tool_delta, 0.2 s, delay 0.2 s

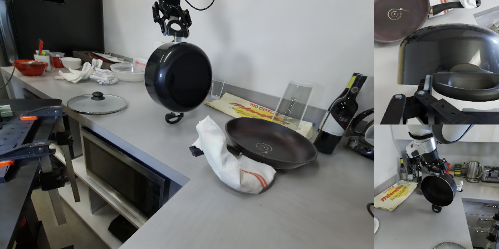R -36 9 717, 32 83 -45, -82 0 -57, 84. Camera 342, 6 43 90, 99 -13 0

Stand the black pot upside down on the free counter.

R433498468499508500460
